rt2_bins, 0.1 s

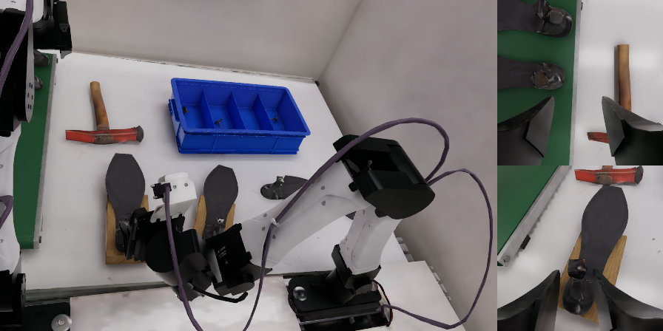R 136 101 108, 92 34 -21, 32 -94 -11, 36. L 540 259 154, 68 -5 -73, 5 -99 11, 52. Camera -267 192 715, 61 -39 -69, -25 -92 30

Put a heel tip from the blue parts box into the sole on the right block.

0 128 127 136 127 128 128 149 122 120 125 130 130 129 103
